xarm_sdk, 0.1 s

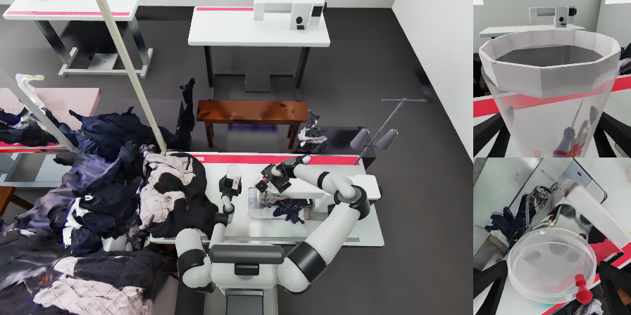R 408 -139 243, 0 -1 -100, 76 65 0, 88. L 500 58 125, 97 -24 -7, -24 -97 -1, 72. Camera -129 19 1349, 52 2 -85, 3 -100 0
right.set_servo_cartesian([407.7, -138.8, 243.0, -179.9, 0.3, 130.5])
right.set_gripper_position(834)
left.set_servo_cartesian([500.1, 58.3, 124.5, -170.5, -86.0, -23.4])
left.set_gripper_position(684)

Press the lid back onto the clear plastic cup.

right.set_servo_cartesian([407.6, -138.9, 242.9, -179.9, 0.3, 130.5])
right.set_gripper_position(850)
left.set_servo_cartesian([497.8, 56.2, 113.9, -173.8, -84.9, -20.0])
left.set_gripper_position(644)
